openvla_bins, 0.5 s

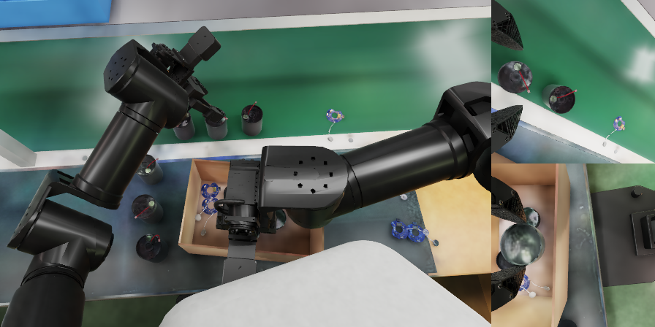R 2 135 683, 1 37 93, -100 -7 4, 58. L -80 -152 839, 41 8 91, 55 77 -32, 74. Camera 861, 0 -38 -93

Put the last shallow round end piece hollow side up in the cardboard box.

129 135 149 128 128 128 142 127 136 147 128 128 128 205
